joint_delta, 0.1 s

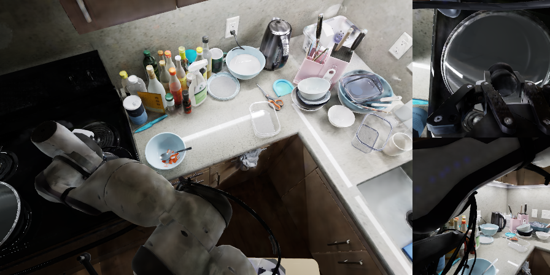R joints 32 26 22 -95 -12 121 25, 426 527 332, 0 0 -100, -57 82 0, 34. Camera 127 100 1211, 46 0 -89, 0 -100 0

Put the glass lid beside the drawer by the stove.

R484470505519520450464466
